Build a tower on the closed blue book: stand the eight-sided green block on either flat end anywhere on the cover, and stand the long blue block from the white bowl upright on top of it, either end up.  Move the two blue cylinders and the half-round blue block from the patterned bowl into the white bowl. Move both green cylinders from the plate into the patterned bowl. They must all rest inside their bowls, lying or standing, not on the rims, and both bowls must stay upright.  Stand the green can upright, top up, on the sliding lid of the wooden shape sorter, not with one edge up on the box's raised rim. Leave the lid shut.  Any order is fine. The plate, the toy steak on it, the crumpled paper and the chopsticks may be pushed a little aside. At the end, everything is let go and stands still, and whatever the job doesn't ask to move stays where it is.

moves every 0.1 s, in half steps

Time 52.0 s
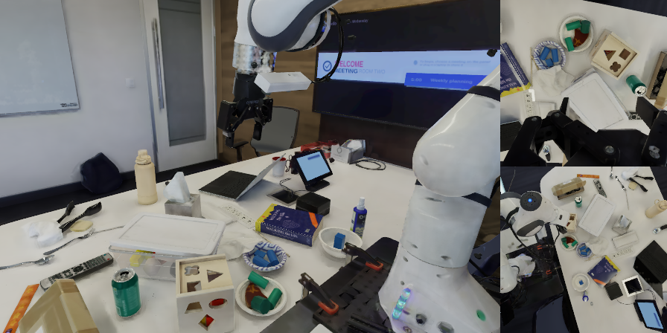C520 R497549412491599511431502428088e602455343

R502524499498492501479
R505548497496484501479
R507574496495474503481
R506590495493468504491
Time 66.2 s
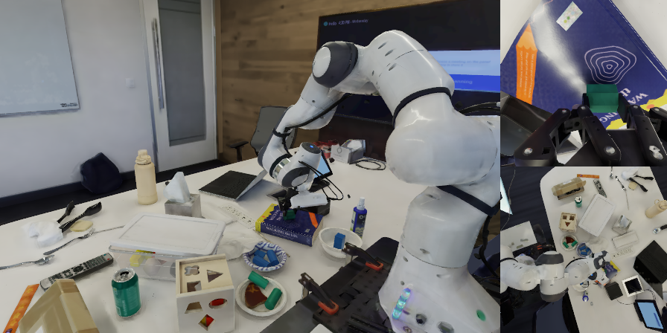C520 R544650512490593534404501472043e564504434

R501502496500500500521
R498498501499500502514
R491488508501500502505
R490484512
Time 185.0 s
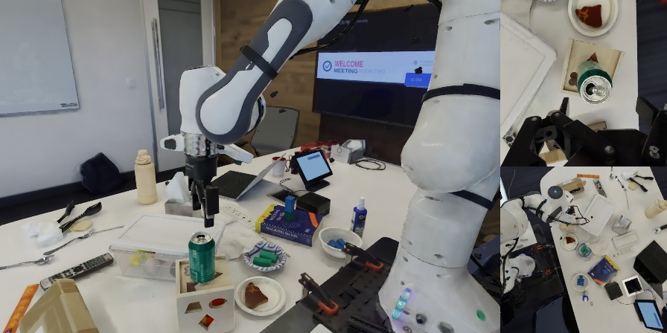C520 R474593400500600500547500412088e564456374

hold
hold
hold
hold
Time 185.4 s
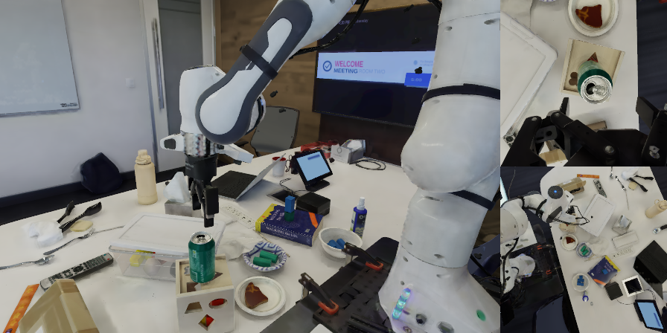C520 R474593400499600500547500412088e564456374

hold
hold
hold
hold
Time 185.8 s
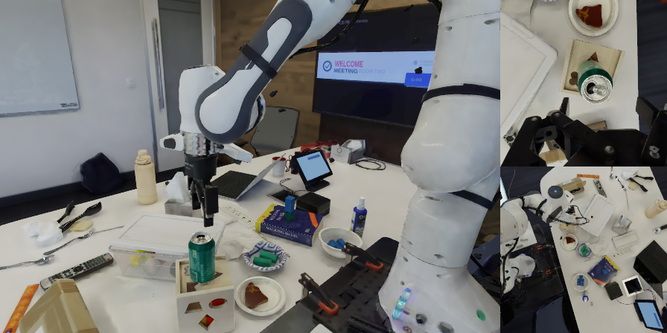C520 R473592400499600500547500411088e564456374

done
